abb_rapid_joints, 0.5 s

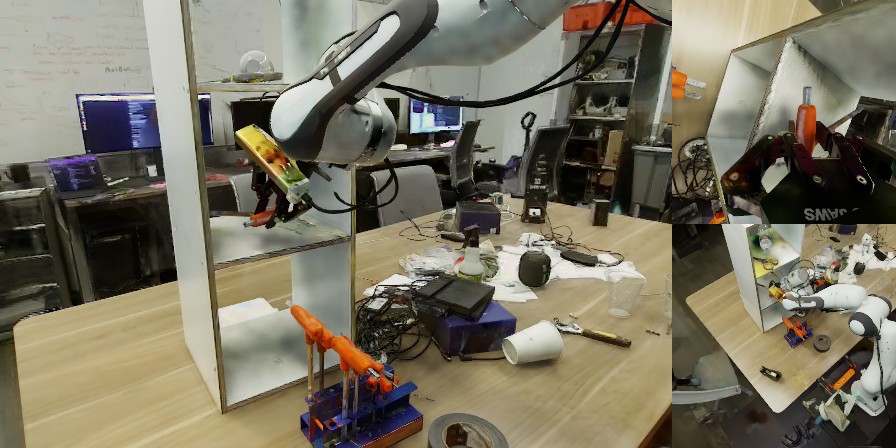R joints -11 28 18 -100 3 162 69, 794 80 375, 53 19 -83, 78 28 56, 27. Camera 80 428 596, 78 -56 -29, -58 -81 -1
MoveAbsJ [-11.4,28.5,18.3,-99.8,3.3,162.2,69.0], vmax, fine, tool0;
g_MoveTo 27.2;

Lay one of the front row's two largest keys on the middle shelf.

MoveAbsJ [-9.6,35.7,17.6,-95.5,2.7,168.7,69.2], vmax, fine, tool0;
g_MoveTo 4.9;
